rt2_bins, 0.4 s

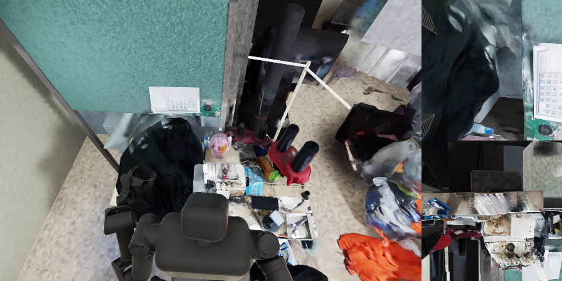R 68 -302 -10, 96 27 1, -1 -1 100, 47. L 373 343 188, 94 -24 -26, -25 -97 0, 94. Camera -129 -23 1232, 56 2 -83, 6 -100 1

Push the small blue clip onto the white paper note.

0 124 128 128 128 128 128 218 128 128 128 128 128 128 0
